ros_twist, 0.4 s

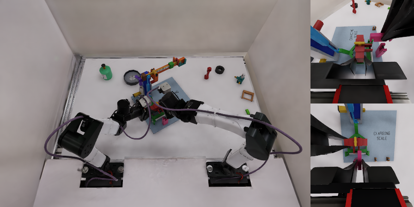R 264 -11 128, 61 32 -72, 49 -87 2, 12. L 296 64 81, 48 -84 -26, -87 -50 -1, 24. Camera -169 41 950, 50 1 -87, -1 -100 -1

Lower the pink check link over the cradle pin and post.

right_twist: {linear: {x: 0.000, y: 0.009, z: -0.016}, angular: {x: -0.01, y: 0.01, z: 0.00}}
right_gripper: {position: 0.000}
left_twist: {linear: {x: 0.000, y: 0.000, z: 0.000}, angular: {x: 0.00, y: 0.00, z: 0.00}}
left_gripper: {position: 0.000}
